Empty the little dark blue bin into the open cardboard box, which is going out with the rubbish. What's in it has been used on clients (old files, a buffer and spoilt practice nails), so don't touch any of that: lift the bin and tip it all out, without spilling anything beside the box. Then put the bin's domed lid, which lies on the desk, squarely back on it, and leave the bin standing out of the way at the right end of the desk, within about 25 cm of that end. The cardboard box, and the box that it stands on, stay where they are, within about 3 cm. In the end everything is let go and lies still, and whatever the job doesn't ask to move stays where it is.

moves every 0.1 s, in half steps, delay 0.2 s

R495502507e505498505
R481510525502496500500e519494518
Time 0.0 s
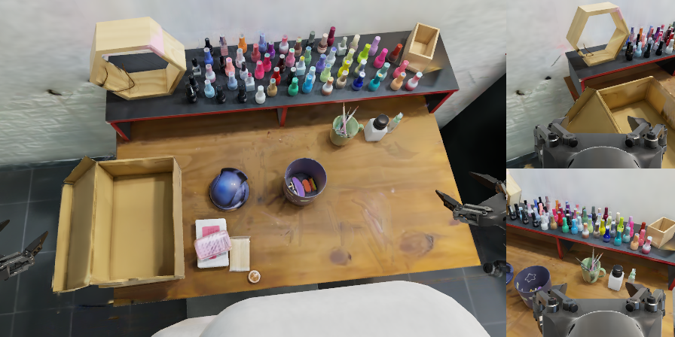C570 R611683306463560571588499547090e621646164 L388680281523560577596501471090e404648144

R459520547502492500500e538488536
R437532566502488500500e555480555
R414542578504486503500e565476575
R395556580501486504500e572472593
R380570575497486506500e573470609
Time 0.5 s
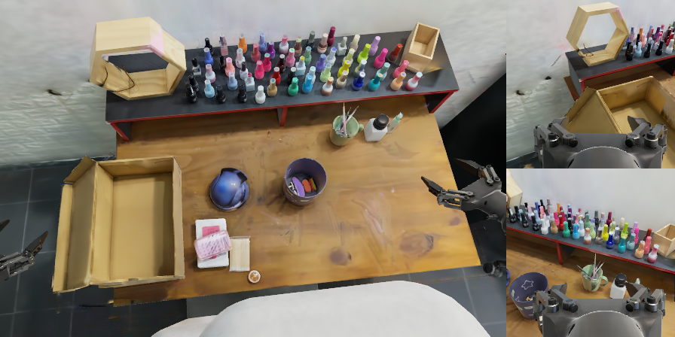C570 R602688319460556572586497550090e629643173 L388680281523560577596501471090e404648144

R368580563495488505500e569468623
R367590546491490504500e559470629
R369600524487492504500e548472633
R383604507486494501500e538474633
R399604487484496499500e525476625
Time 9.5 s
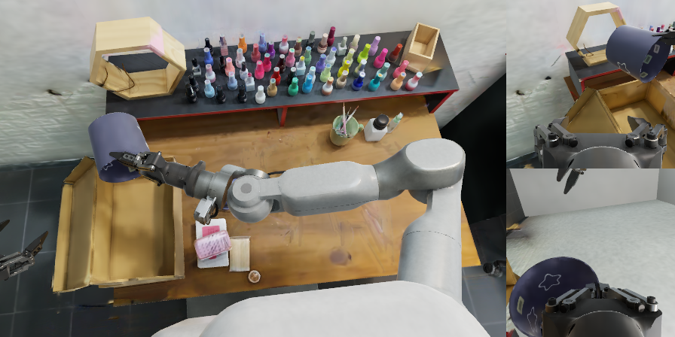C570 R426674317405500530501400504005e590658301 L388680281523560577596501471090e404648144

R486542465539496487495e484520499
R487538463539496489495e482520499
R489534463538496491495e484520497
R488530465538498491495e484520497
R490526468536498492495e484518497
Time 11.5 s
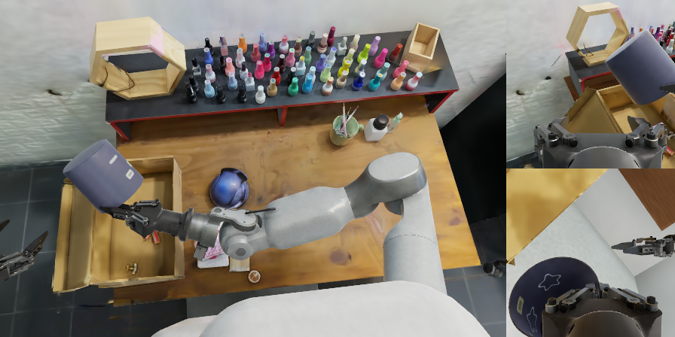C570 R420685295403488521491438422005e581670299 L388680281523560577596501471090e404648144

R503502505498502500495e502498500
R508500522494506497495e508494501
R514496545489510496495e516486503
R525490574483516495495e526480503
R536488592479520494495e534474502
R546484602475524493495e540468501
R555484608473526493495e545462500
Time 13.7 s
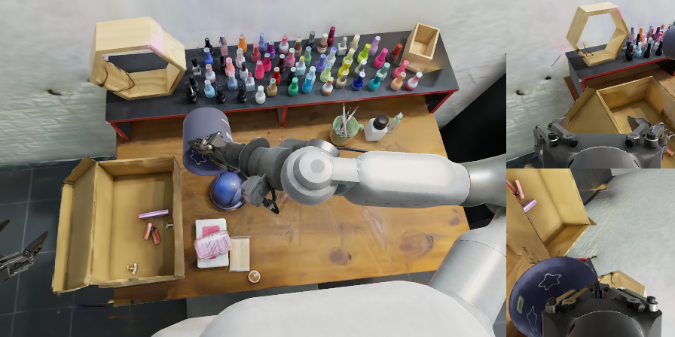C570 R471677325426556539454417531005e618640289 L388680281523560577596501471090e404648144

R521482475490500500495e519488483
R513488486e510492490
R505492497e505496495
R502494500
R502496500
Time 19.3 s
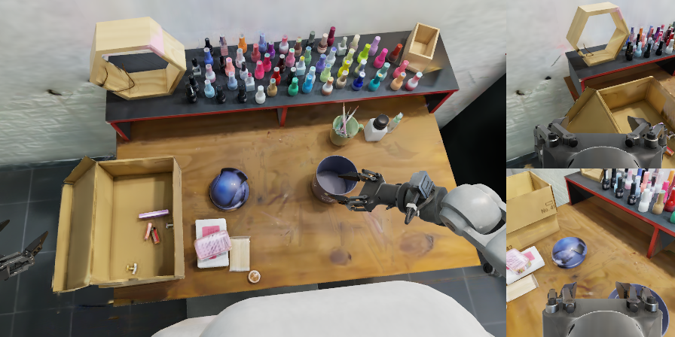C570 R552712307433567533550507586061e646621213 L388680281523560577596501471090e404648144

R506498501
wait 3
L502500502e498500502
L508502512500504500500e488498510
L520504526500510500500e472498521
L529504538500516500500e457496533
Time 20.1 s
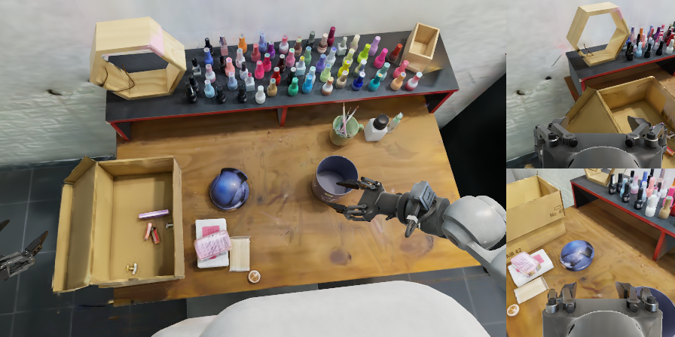C570 R552710305434567534550507586061e645618207 L388681281523560577596501471090e401648146

L538506548500518500500e447494543
L549508556498522500500e439490556
L562510562498526500500e432488569
L569512568498530500500e428484582
L579516568496532501500e427478594
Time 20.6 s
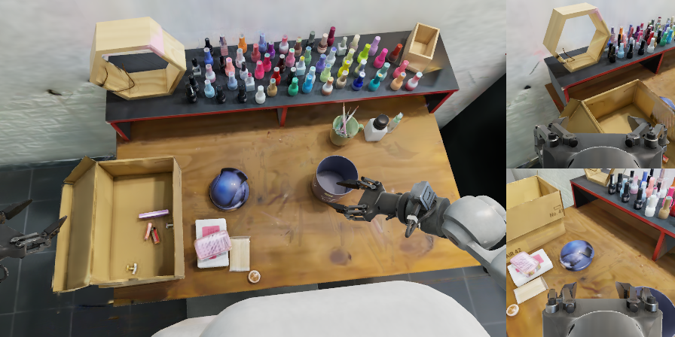C570 R552710305434567534550506586061e645618207 L399682294536561571589501454090e389646158

L585520567495534505500e429472607
L594522564495538507500e433466620
L599528559493538507500e441460631
L604532554492538509500e452452639
L603536546492540513500e464446648
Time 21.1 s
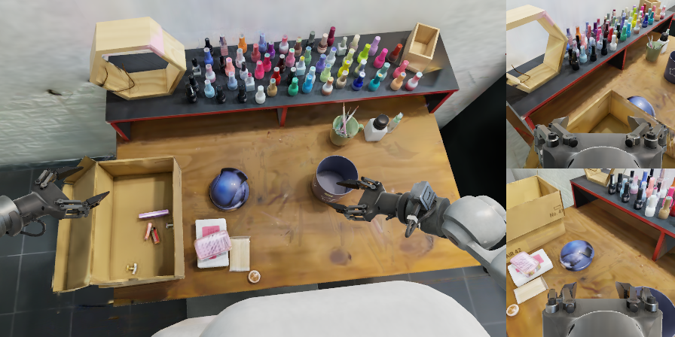C570 R552710305434567534550506586061e645618207 L421687311554566553570501428090e373638186

L603542538489540516500e477440654
L600544531488540518500e495436658
L591546523490540522500e512428655
L582550517491538525500e529426650
L575552512491536525500e544424645
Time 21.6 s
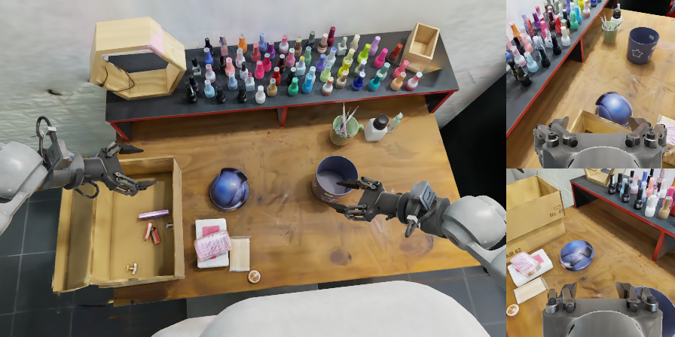C570 R552710305434567534550506586061e645618207 L448697320558578526539502408090e369623223

L564552508493534527500e560424637
L550552505494534531500e574426628
L540550505496534532500e586428616
L531546508498532532500e596432606
L521542510498528532500e603436592
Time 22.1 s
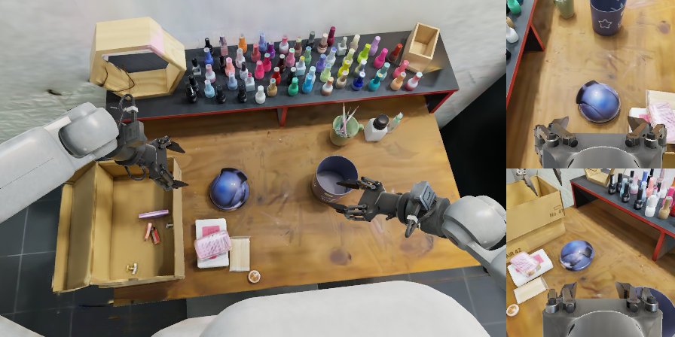C570 R552710305434567534550506586061e645618207 L464710322541591505508502400090e384604257

L512536510500526531500e605442579
L505532515502524531500e606448565
L501526514503522529500e606456554
L499520518503522527500e602462543
L494516519503520525500e594468532
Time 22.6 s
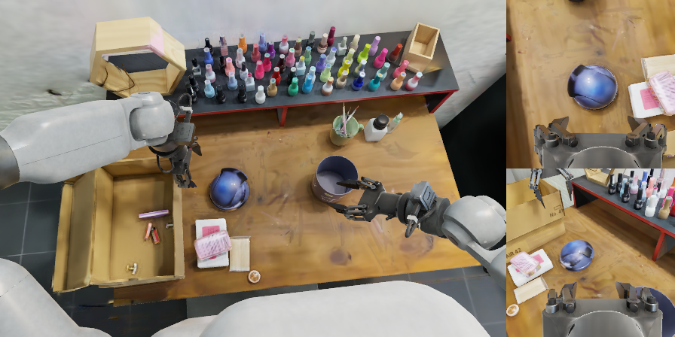C570 R552710305434567534550506586061e645618207 L468719324515599498484501401090e410591277

L494510519504516521500e583474524
L495506517505512517500e570478517
L495504515504510513500e557484511
L496502511502508511500e541490508
L496500509503504507500e524496504
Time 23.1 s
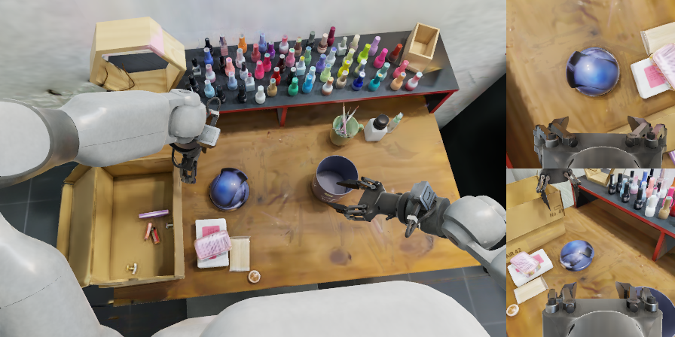C570 R552710305434567534550506586061e645618207 L468722328498600500470499405090e429584283

L497500506e510498502
L497500504
hold
hold
hold
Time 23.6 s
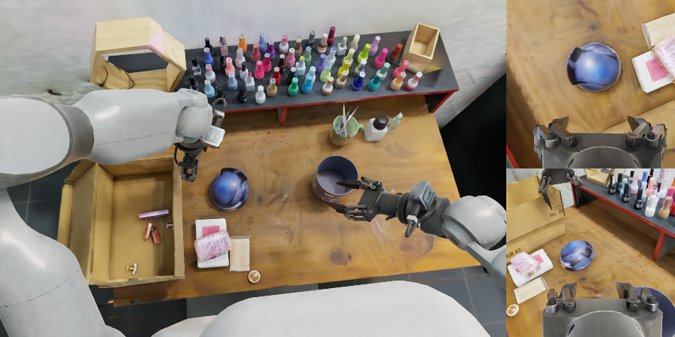C570 R552710305434567534550506586061e645618207 L468722329495600501468500405090e433586286

L502510502e499510506
L505540507500504502500e492542523
L510582510500510502500e482584541
L515614509498510502500e475620548
L515632505500506502500e473642546
L512638500500502502500e475648534
L505630493500500502500e478640520
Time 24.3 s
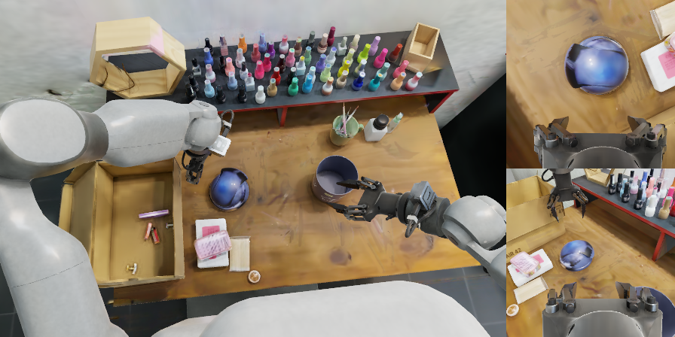C570 R552710305434567534550506586061e645618207 L469742332492600503462500408090e430603292

L498606489e480614508
L498568489e487572502
L499528496e494530499
L502504502
hold
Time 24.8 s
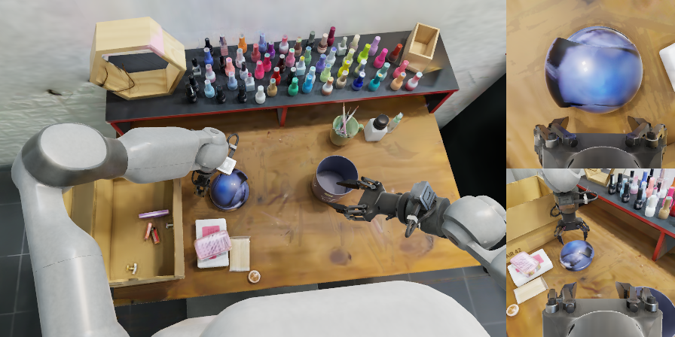C570 R552710305434567534550506586061e645618207 L469764330491600502461499408090e426627296

hold
hold
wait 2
L507502497499500496483
L513504494498500491483
L520504492496500491478
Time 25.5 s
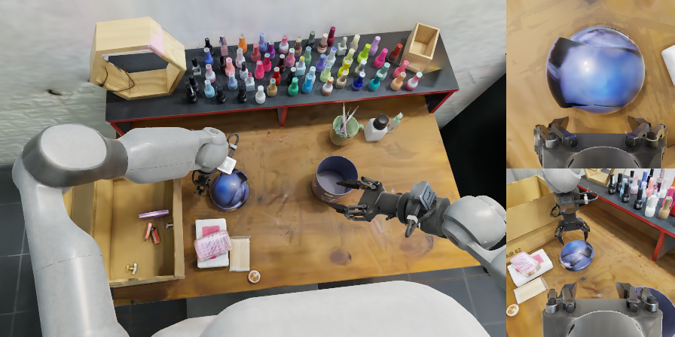C570 R552710305434567534550506586061e645618207 L470764330492600503462499408085e425628295

L524504490496500491487
L528502491497500493492
L530500491497500493500
L523500496
L525500495497502493500
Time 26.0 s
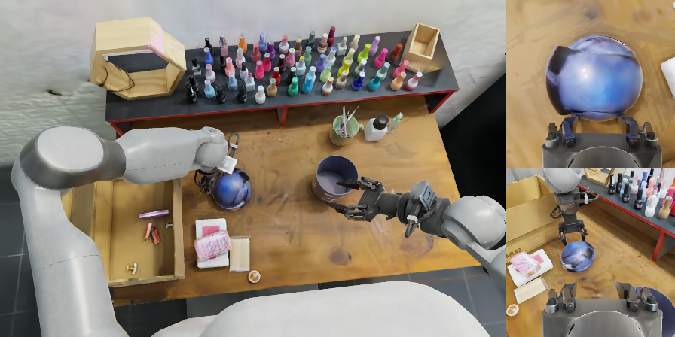C570 R552710305434567534550506586061e645618207 L475764329498600500462499408063e424629295

L530502491498502491500
L533502488496502491500
L528502489495502493500
L528500491496500491500e493516497
L532500490496500489500e491518496
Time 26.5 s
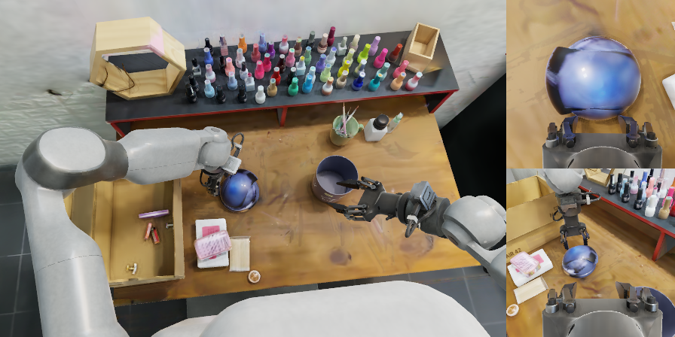C570 R552710305434567534550506586061e645618207 L480765328504600498461499408063e424631295

L531502487496502489500
L528500489496502491500
L529500487496500491500
L531500487496500489500
L531502485494502487500
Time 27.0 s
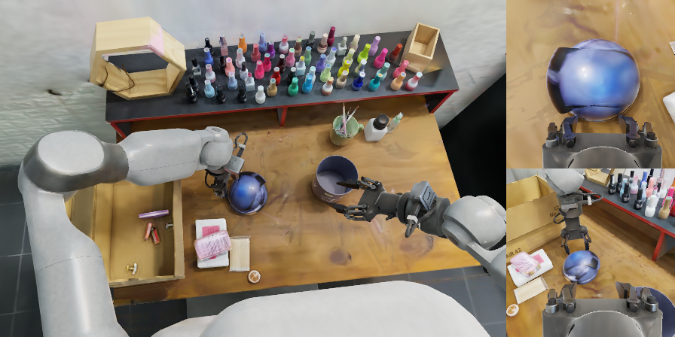C570 R552710305434567534550506586061e645618207 L487764325512599494460500408063e423634295

L529502485494502489500
L518500489497500493500
L522500490498500491500
L527500487496502489500
L530502483494502489500
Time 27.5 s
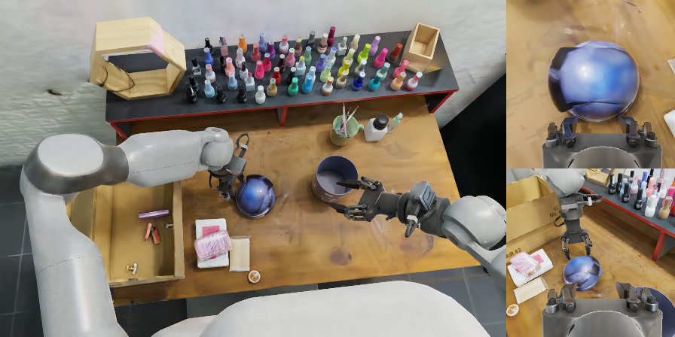C570 R552710305434567534550506586061e645618207 L493765323520598491460500409063e423636294

L529500485494500489500
L520500490496500491500
L520500490496500491500
L525500486496500491500
L530502483494500489500
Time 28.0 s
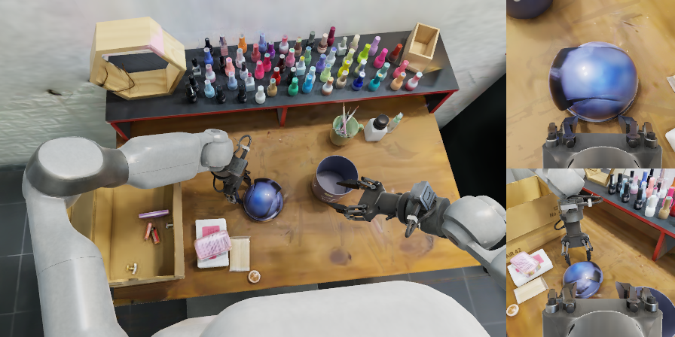C570 R552710305434567534550506586061e645618207 L499765320529595487459500409063e422639294

L530500483494500489500
L518500489497500493500e507498503
L520500490498500491500e509496504
L525500486496502491500
L526502482496502491500
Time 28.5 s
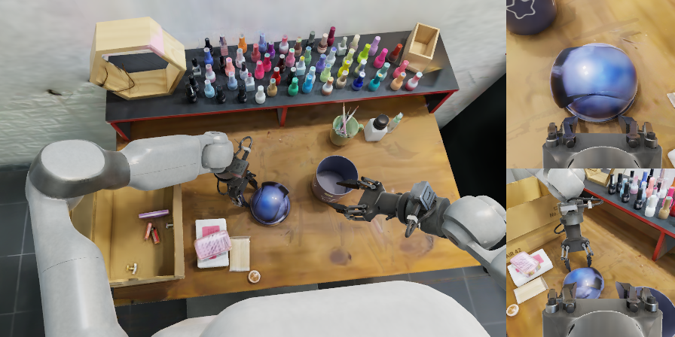C570 R552710305434567534550506586061e645618207 L505765317536592484459500409063e422641293

L526502482496502491500
L523500484496500491500
L521500488496500491500
L520500490497500493500
L518500491497500493500e511496504
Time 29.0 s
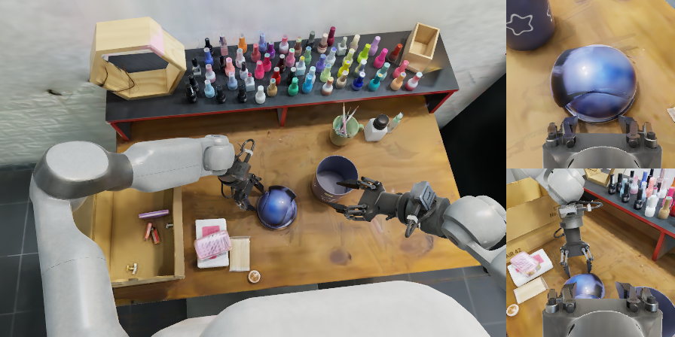C570 R552710305434567534550506586061e645618207 L510765314543588480458500409063e423642293

L518500491497500493500e511494506
L512502492499500496500
L512500492499500496500
L514500490497502495500
L512500490
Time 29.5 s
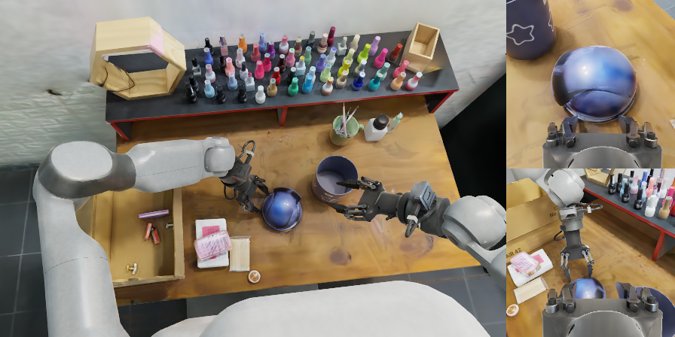C570 R552710305434567534550506586061e645618207 L513765313547586479459501409063e424643294

L511500494499500496500
L514498492
L512498490497500495500e511492506
L512498492e513492507
L507502495498502498500
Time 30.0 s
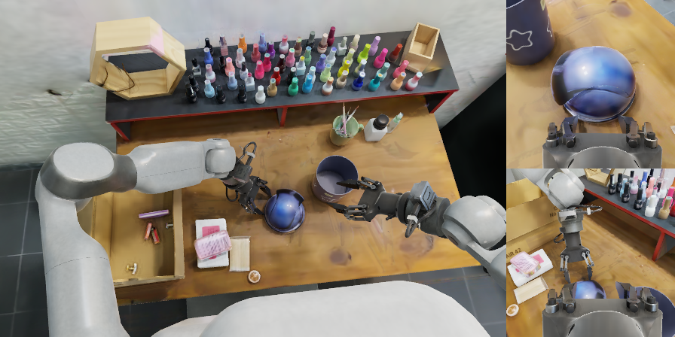C570 R552710305434567534550506586061e645618207 L516765311550584478459500409063e424644294

L507500495
L503502496
L498502500
L496502499
L494502501
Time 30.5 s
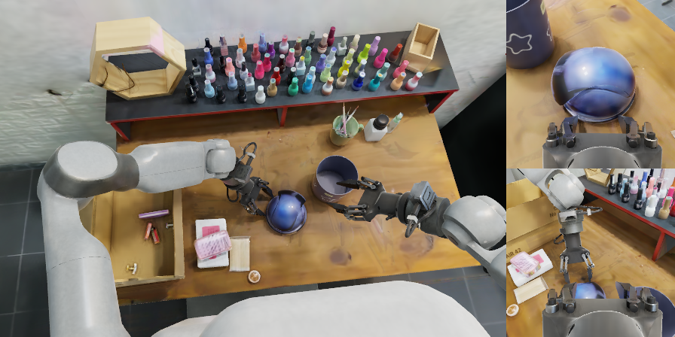C570 R552710305434567534550506586061e645618207 L516765311551583477458500409063e425643294

L492502500e504490503
L494502499e506490503
hold
L504498499
L504498499
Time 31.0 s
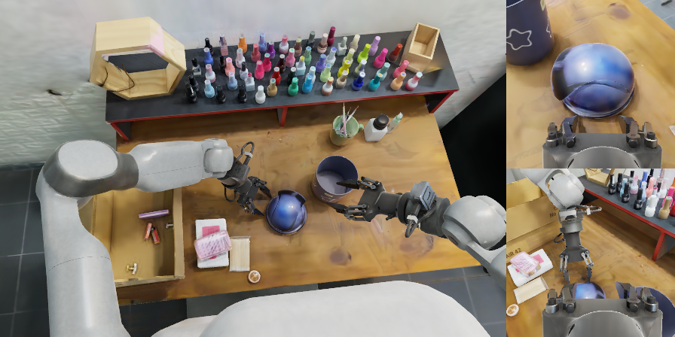C570 R552710305434567534550506586061e645618207 L515766311551583477459500409063e426642294

L502498498
hold
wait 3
R500522500497498495500e505504519
R499578496491496484500e511512563
R494644487487490473500e516530613
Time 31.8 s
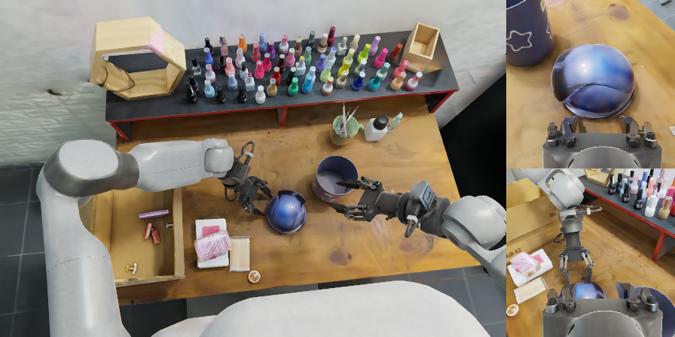C570 R552711305435568533550506586061e645620212 L515765311551583477458500409063e426642295

R480684468486484467500e512554645
R464690453485480469500e501576647
R449662444488480477500e489584622
R455606457492486488500e488566577
R473546472494492497500e494532533
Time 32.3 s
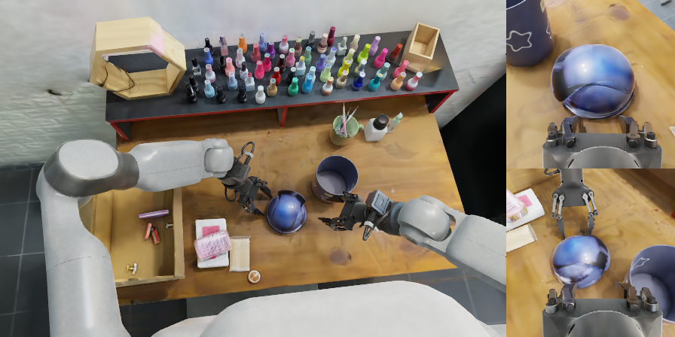C570 R551750300453586522542500591061e647629234 L515765311551583477458500409063e426642295

R490512490
hold
hold
hold
hold
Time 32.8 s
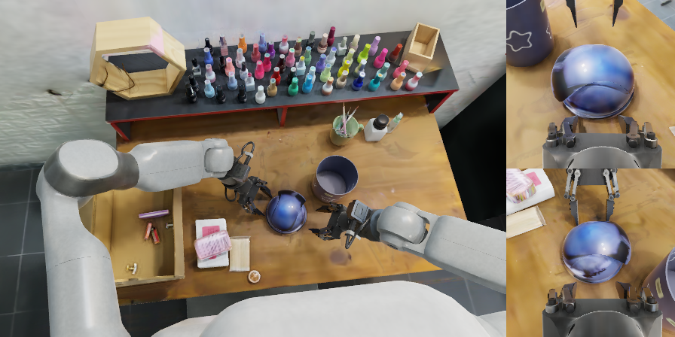C570 R547756297454587518539501592061e645637242 L515765311551583477458500409063e426642295

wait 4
R499528504e495514513
R497578504e487542536
R497594495e484550542
R496560487e489532524
R495518493
hold
hold
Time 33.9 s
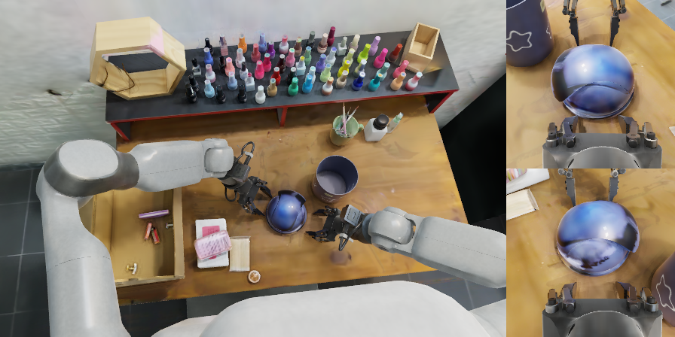C570 R547769297454587518539501592061e643642247 L515765311551583477458500409063e426642295

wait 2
R500502500 L500502500
R500504500 L500504500
R500506500 L500506500
R500506500 L500508500
R500506498 L500508498
R500506498 L500508500
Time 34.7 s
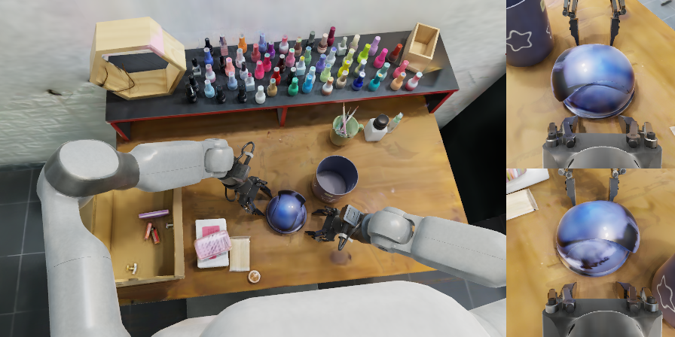C570 R547770297454587519539501592061e643643248 L515766311551583477458500409063e426643295

R500506498 L500508500
R502508498 L498508500
R503510496 L498508500
R500500500 L500500500
R500500500500500500500
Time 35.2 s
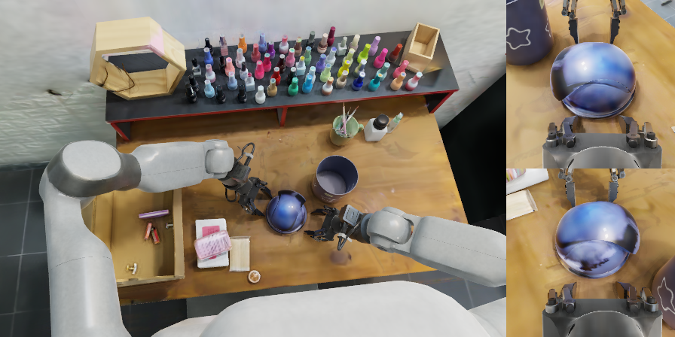C570 R546770298453586519539501592061e643644248 L515767311551583477458500409063e426643295

R500498500
hold
hold
hold
L500502500
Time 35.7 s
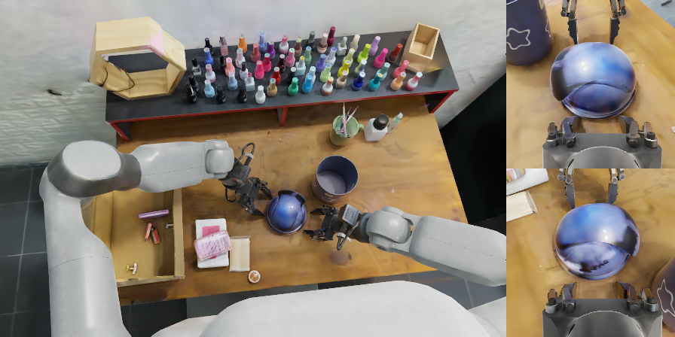C570 R546770298453586519539501592061e643644248 L515767311551583477458500409063e427643295

L500504500
L500506502
L500508500
L500500500
hold
L500498500
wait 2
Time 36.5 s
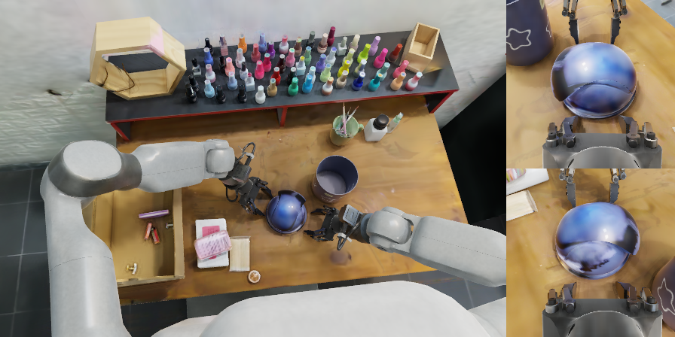C570 R546770298453586519539501592061e643644248 L516767311551583477458500409063e427643295

R496496497 L500496500
R495490495498500498500 L500492502
R488492500 L502494500
R482496509
R480500510 L507500497
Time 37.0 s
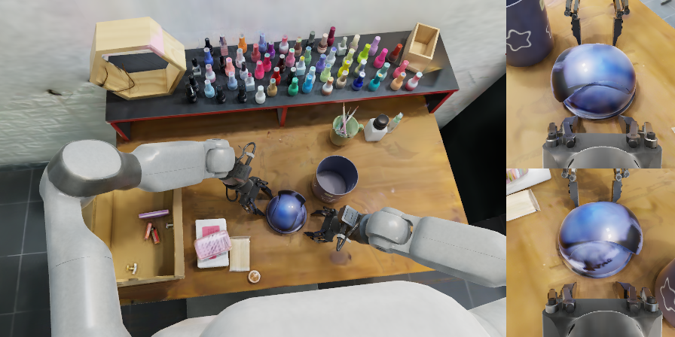C570 R546769297455587518539501592061e643644248 L516766311550583477458500409063e427643295

R480500510 L511502496
R482498511 L513498494
R484496511 L514496492
R484494509 L513494494
R482492509 L518492493
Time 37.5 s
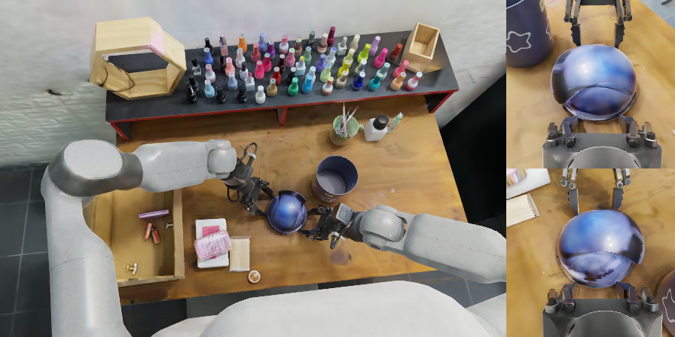C570 R543770298455587518539501592061e642645250 L517766311550584477458500409063e427643295

R484472509 L518474493499500496500
R486452510 L518454493499498494500
R492420521504484503500 L521424496498486489500
R503398529502472498500 L527406495497476485500
R507384540503466496500 L533394498497468481500
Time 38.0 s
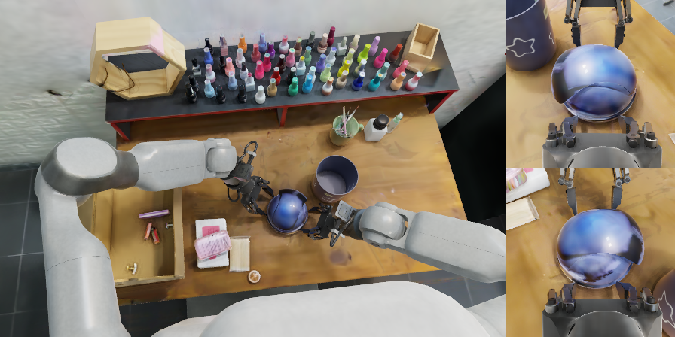C570 R544763299456588515536502593062e643643249 L517760310552583479463499407063e423639294

R507382540502464498500 L533392496498466479500
R508384542502464498500 L539394497500466478500e444464471
R514388545503464496500 L546394503500466478500e454470473
R501430529502478500500 L534430502501482486500
R486470512501492504500 L520468500501496492500
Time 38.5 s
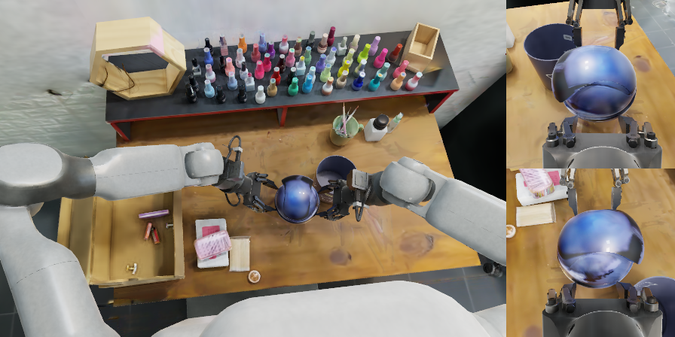C570 R552737307459591502506501600063e645636246 L522737310567574496494500400063e409631288

R482492499 L515486495
R480494496 L515488495
R480494496 L515488495
R482494497 L515488495
R482494497 L515488495
R482494497 L515488495
R491492504501494504500 L524486500
R500492512502492502500 L533486506499498494500
R507490516500492502500 L541484510500496492500
